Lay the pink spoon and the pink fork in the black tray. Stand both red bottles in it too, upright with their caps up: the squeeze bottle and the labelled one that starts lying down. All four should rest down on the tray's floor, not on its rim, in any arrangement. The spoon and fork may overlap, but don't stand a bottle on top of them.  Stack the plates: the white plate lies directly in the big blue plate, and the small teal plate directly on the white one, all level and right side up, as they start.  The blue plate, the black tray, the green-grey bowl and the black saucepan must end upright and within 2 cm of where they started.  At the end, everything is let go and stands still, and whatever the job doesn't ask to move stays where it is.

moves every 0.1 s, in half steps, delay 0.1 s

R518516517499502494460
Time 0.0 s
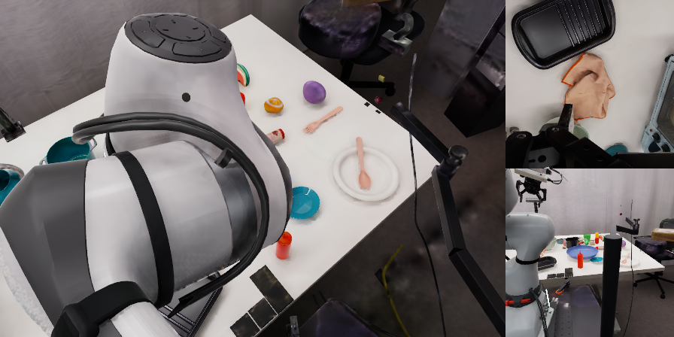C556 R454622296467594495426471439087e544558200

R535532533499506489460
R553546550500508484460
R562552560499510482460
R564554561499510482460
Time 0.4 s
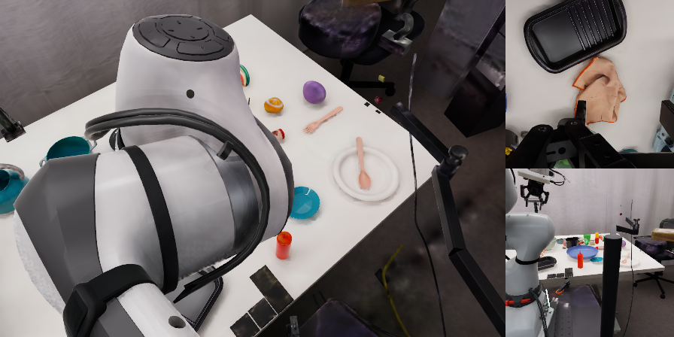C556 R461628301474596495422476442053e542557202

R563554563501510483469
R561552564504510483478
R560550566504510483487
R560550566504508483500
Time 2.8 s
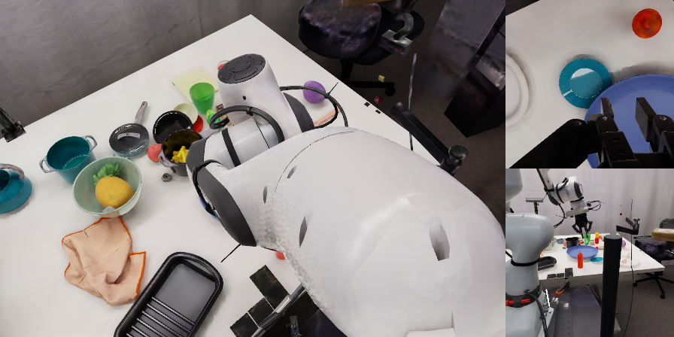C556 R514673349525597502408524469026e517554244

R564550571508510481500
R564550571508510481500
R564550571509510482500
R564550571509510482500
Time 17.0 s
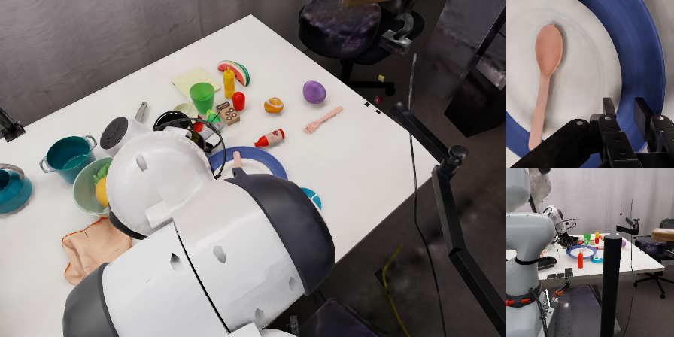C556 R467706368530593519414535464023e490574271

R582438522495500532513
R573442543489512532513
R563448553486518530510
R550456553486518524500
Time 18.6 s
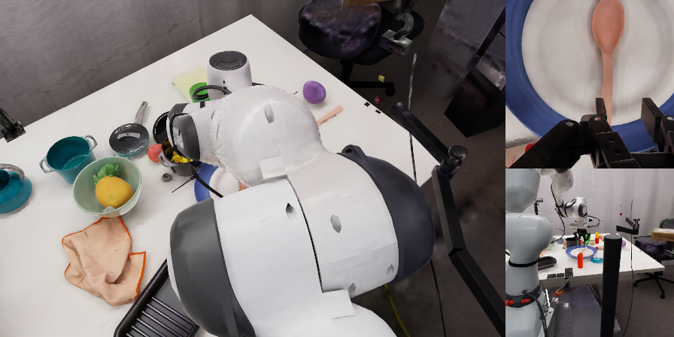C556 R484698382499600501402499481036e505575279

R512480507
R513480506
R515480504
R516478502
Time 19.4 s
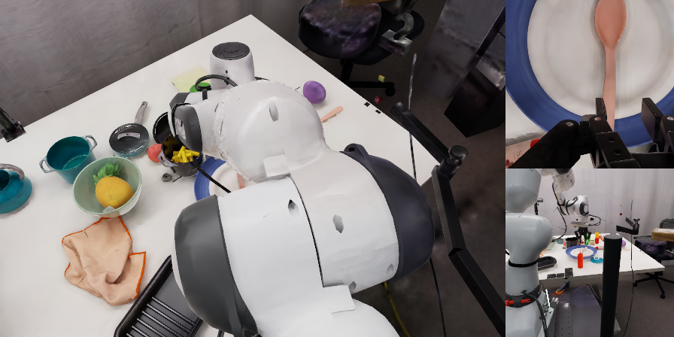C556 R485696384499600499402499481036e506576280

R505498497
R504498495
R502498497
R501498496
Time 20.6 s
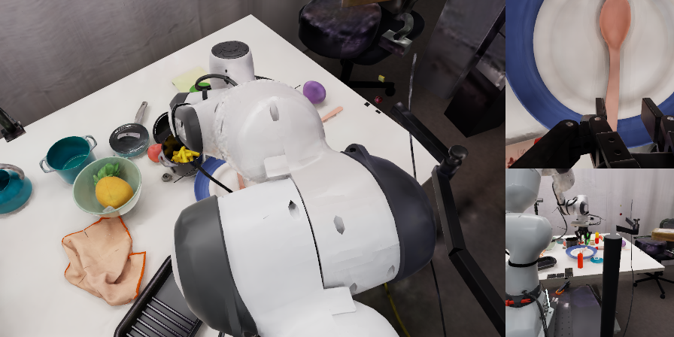C556 R486696383500600499402500481036e506575279

hold
hold
hold
hold
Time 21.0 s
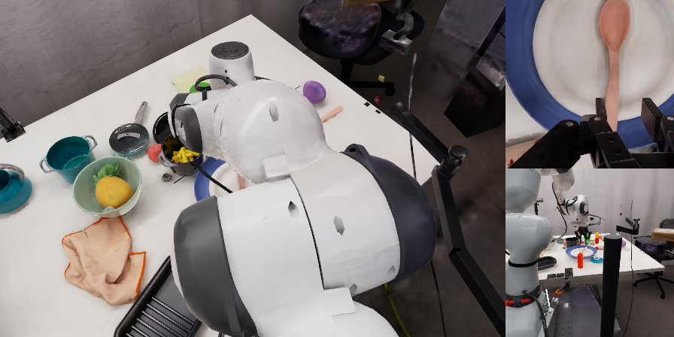C556 R486696383500600499402500481036e506575279

R502526494
R504550485502498501500
R507568482
R504578485
R502570494
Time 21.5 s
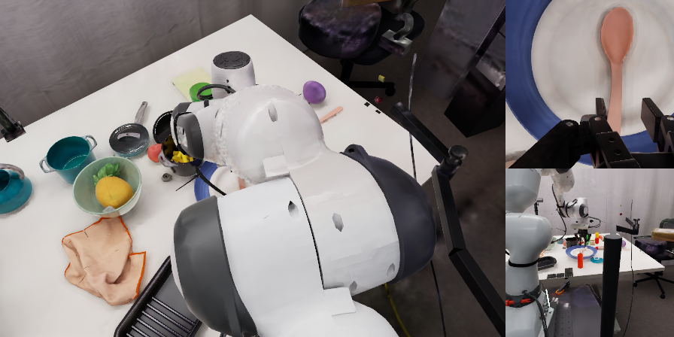C556 R487703379501600498402500481036e505576280

R498560503
R496548512
R493542515
R492532517
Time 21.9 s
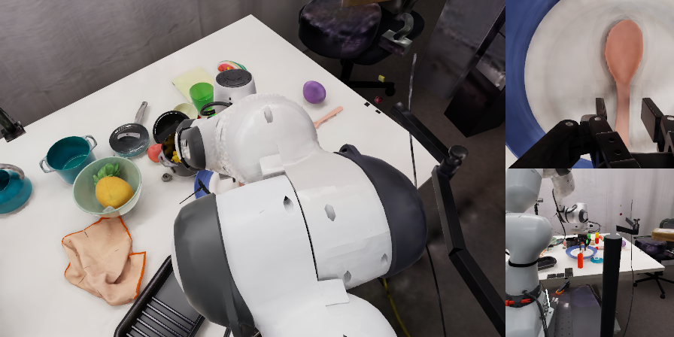C556 R488709377501600498402501482036e505577281

R492524517
R492516517
R492512517
R493512515503496502464
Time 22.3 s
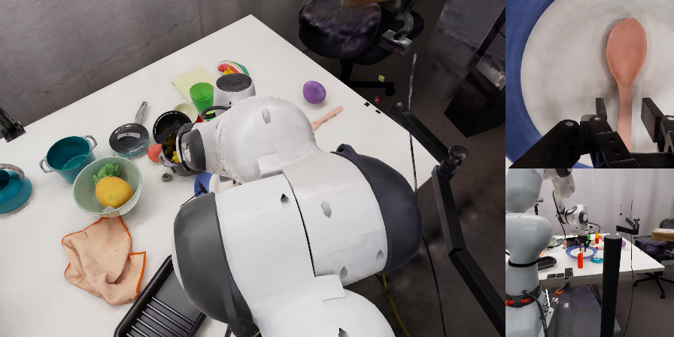C556 R488711378501600499402501481034e505579282

R494512511500496503464
R494508508500498503467
R495504506499498502476
R496500505499498502485
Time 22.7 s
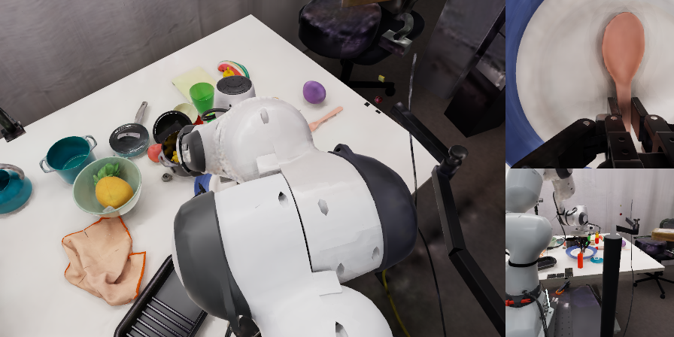C556 R487712379500600500402500480014e504579283

R496500505499500502486
R498480503499500502486
R499460502499500502486
R500434500
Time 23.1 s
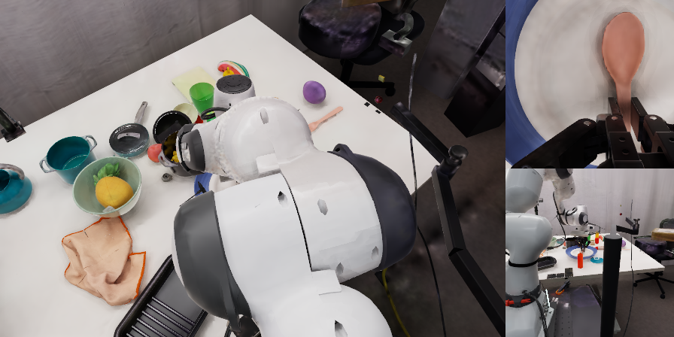C556 R487711380500600501402500480013e505579282

R502410494
R503422487
R507442482
R509468479
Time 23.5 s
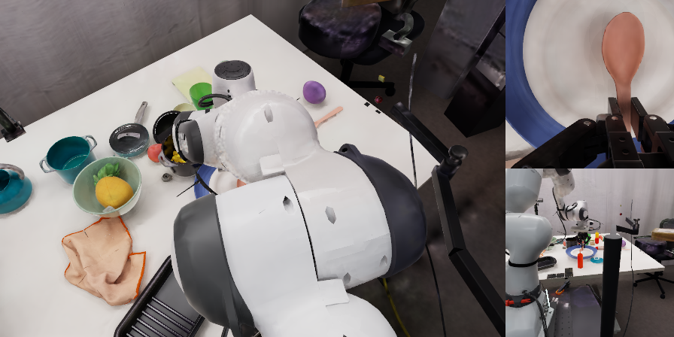C556 R486702382499600502402499480013e505577280

R510484477
R510492477
R510492477
R509490482
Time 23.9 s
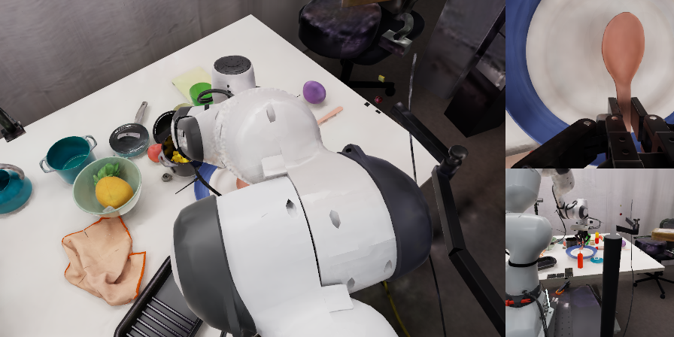C556 R486701381499600500402499480013e505576279

R507490485
R505490491
R502492494
R500496497
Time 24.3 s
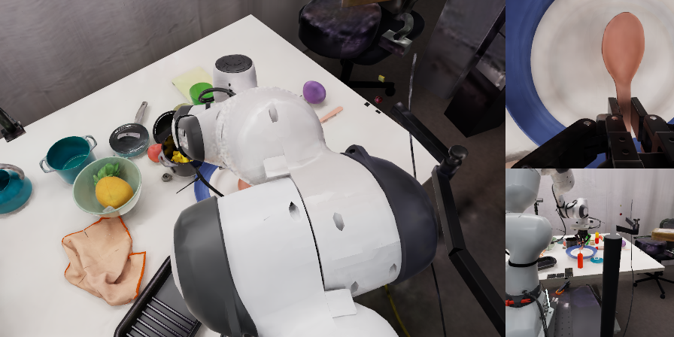C556 R487700380499600499402499480013e506575279

hold
hold
R499504502
R499504504
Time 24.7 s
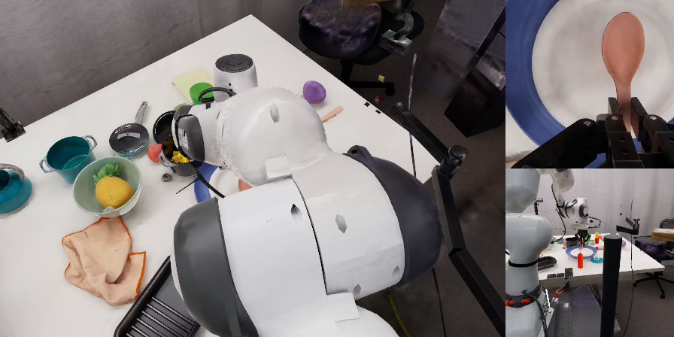C556 R487700379499600499402499480013e506574278

R499502504
R499502504
R499502504
R499502504
R499502504
R487500484501504498490
R477498464498510499490
R466496440498516499490
R460490422498522499490
R457484412500526500490
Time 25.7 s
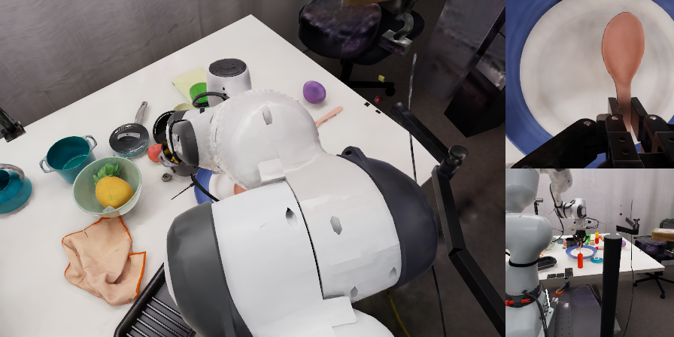C556 R483701373500600497401500484013e504572276

R457482409500526500490
R458482408503528500490
R460484409504528501490
R461486408504528501490
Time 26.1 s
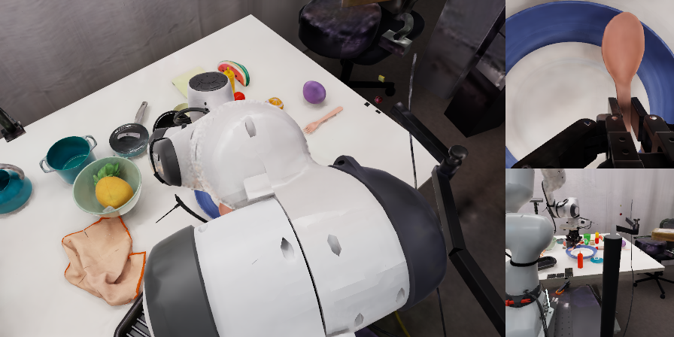C556 R475699360500600495400500494013e503567269

R461488408504526501490
R461488410504526501490
R460490412504528501490
R460490412506528502490
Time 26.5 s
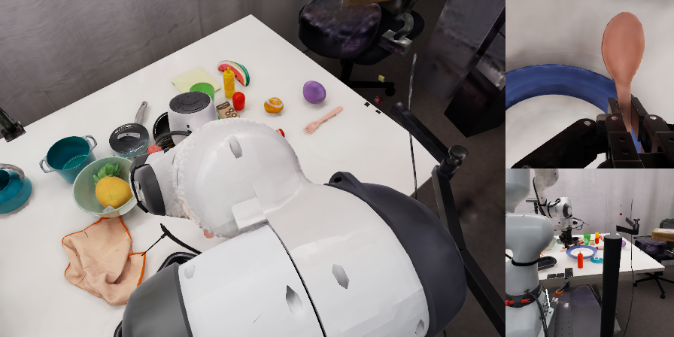C556 R467699346500600494400500507013e502563261

R460490412506528502490
R460490412506528502490
R459490414506528502490
R456492414506528502490
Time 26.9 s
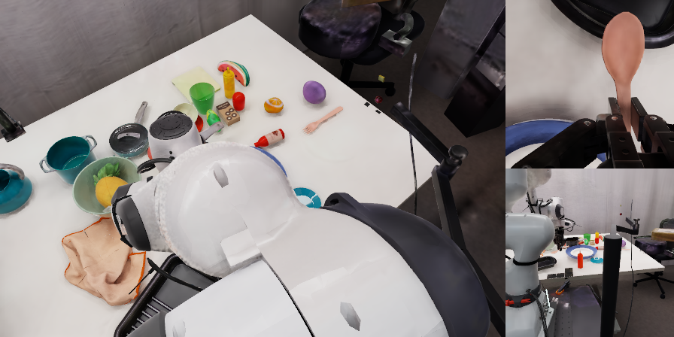C556 R462699334500600494401501517013e502560255

R456492414505526504490
R455494415505526504490
R455496415503528502490
R455498415503528502490
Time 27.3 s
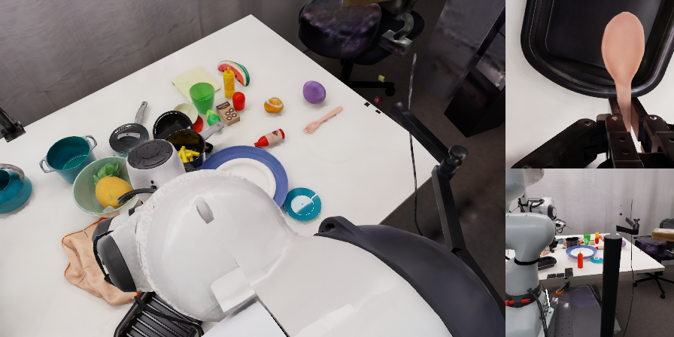C556 R454700320499600494404501529013e502557249

R454500417502528504490
R452504419502528504490
R452508419501530506490
R454516423501530506490
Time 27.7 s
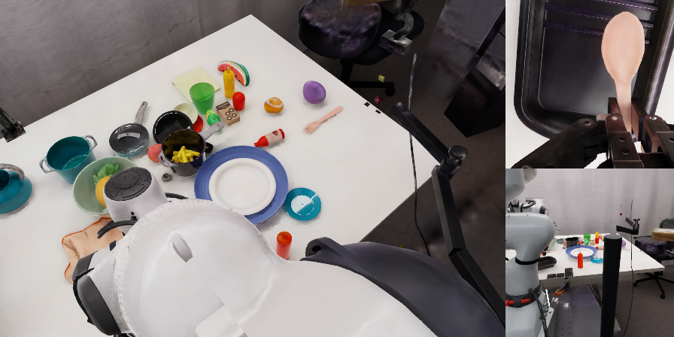C556 R447702307498600493408501540013e502556245

R458520431498528506490
R469518449499524504490
R477524468499522504490
R481530482499520504490
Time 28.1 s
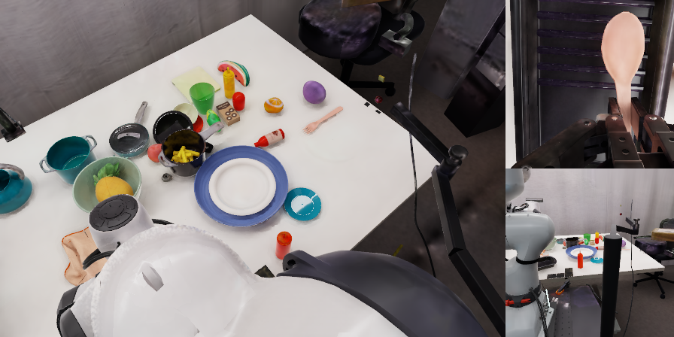C556 R443705298496600491412501548013e500556244

R483536489499518504490
R485538496500514503490
R487534500500512503490
R488530503500510503490
